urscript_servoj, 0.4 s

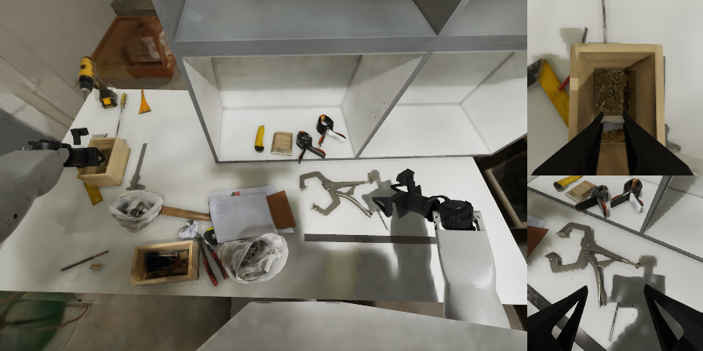R joints 21 -17 -18 111 13 -37 53, 448 -356 114, 61 35 -71, 50 -87 0, 85. L joints 32 63 -49 -53 65 36 15, 612 703 81, 46 4 -89, 7 -100 0, 28. Torso joints -66. Base. Head 0 62. Camera 159 60 798, 47 0 -88, 0 -100 0
servoj([0.3640, -0.3010, -0.3115, 1.9310, 0.2315, -0.6448, 0.9250]) # right
rq_move(13) # right
servoj([0.5560, 1.1034, -0.8590, -0.9204, 1.1317, 0.6338, 0.2576]) # left
rq_move(176) # left
set_torso([-0.066])
set_base([0.000, 0.000, 0.0000])
set_head([-0.0007, 1.0839])

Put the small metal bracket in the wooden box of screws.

rq_move(11) # right
servoj([0.5635, 1.0537, -0.8812, -0.8509, 1.1091, 0.6012, 0.2798]) # left
rq_move(255) # left
set_base([0.000, 0.000, 0.0001])
